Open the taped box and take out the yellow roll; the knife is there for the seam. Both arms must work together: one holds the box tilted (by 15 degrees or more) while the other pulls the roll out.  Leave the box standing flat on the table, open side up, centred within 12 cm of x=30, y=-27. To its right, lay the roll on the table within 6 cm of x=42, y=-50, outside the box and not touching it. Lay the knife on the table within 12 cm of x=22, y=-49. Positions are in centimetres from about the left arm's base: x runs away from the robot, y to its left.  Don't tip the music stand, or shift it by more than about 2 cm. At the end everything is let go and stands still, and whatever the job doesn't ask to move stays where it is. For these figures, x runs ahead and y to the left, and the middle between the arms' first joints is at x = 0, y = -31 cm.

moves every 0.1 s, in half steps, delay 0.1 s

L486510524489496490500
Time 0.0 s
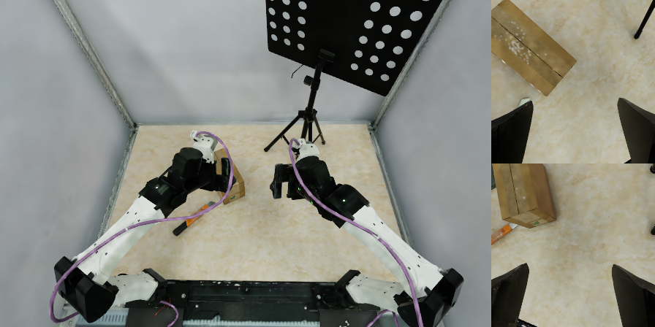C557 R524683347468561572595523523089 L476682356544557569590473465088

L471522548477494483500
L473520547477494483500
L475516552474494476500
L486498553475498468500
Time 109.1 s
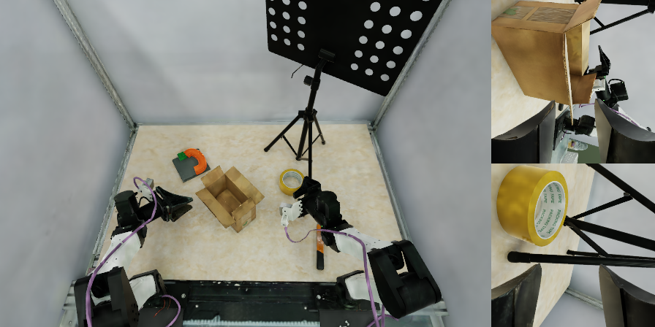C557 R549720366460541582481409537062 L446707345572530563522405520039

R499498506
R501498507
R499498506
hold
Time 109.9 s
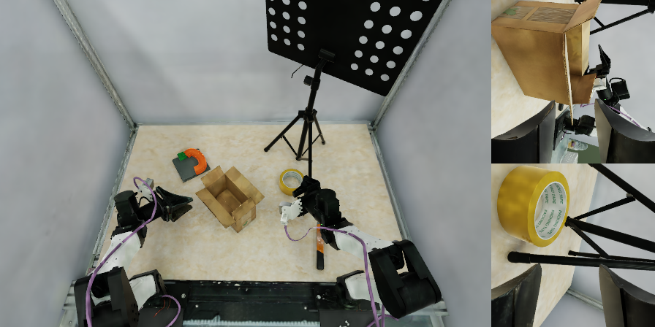C557 R549720367461544581481410539062 L446707345572530563522405520039

R499496502
R499496502
hold
R502496501
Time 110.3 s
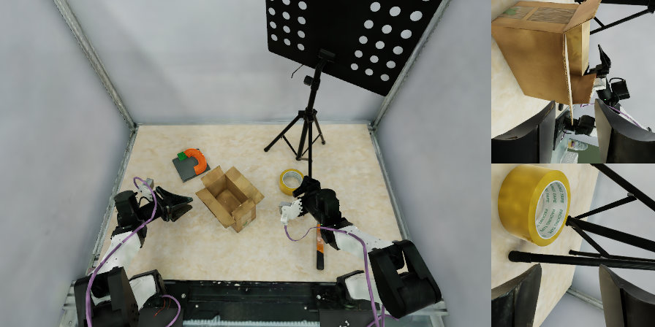C557 R549720367461544581481410540062 L446707345572530563522405520039

hold
hold
hold
hold
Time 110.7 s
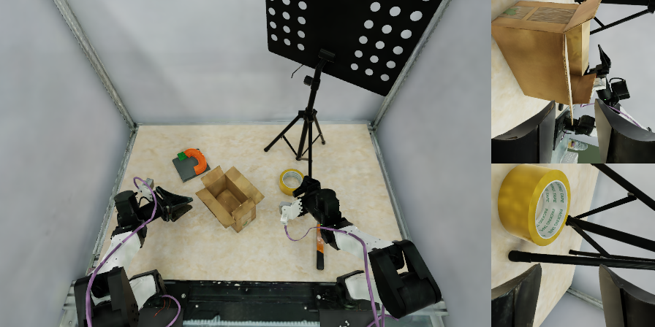C557 R549720367461544581481410540062 L446707345572530563522405520039

hold
hold
hold
hold
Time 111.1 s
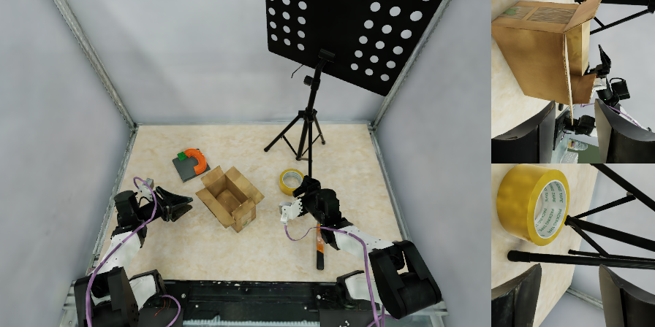C557 R549720367461544581481410539062 L446707345572530563522405520039

hold
hold
hold
hold
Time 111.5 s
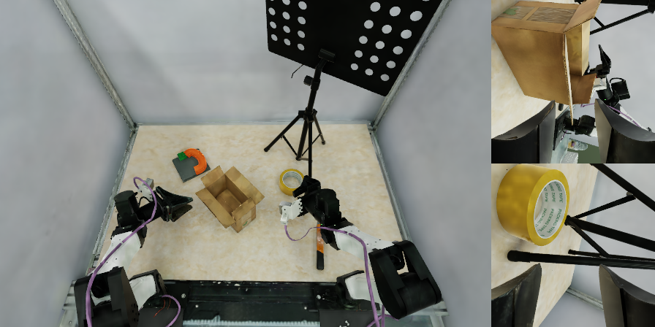C557 R549720367461544581481410539062 L446707345572530563522405520039

done
